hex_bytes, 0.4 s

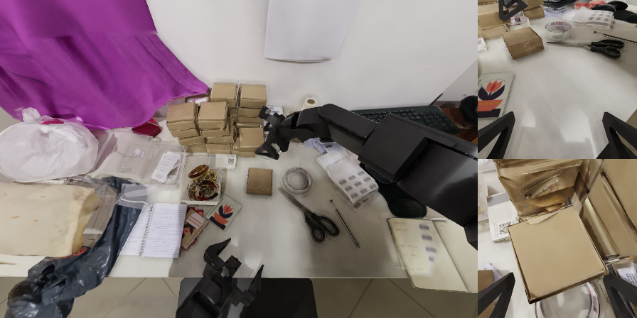R 73 567 415, -64 74 22, 33 0 94, 98. L 6 581 68, 55 43 72, 79 1 -61, 98. Base. Camera 624, -1 86 52, 100 1 0

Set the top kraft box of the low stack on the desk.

8317EA85080A7FE800001800800800800800800000800800800
